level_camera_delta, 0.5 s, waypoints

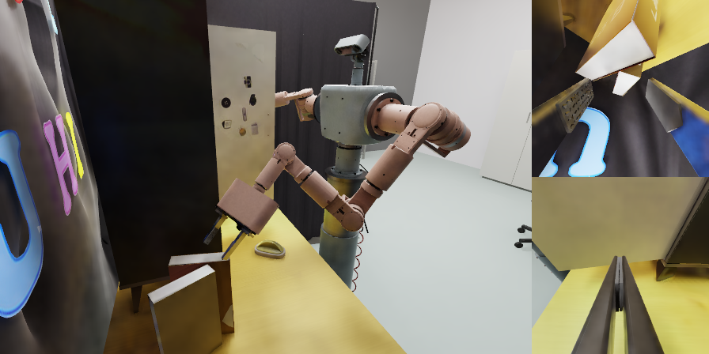R -174 478 1308, 32 34 -88, -94 0 -34, 0. L -129 416 599, -57 67 -47, 77 25 -59, 65. Camera 724, 0 34 94, 100 0 0

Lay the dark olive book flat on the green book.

R500499500500500500500 L472500445494538465501
